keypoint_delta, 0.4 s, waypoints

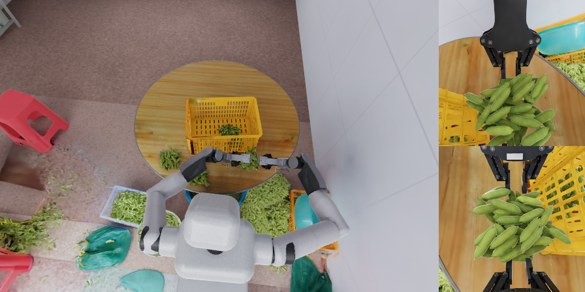R 272 1189 599, -52 75 41, 9 -42 90, 18. L 148 1192 610, 58 75 31, -8 43 -90, 18. Camera 1309, 2 86 51, 100 -2 0

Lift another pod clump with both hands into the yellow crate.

R487475495495496500494496499 L500470496505496502505499494
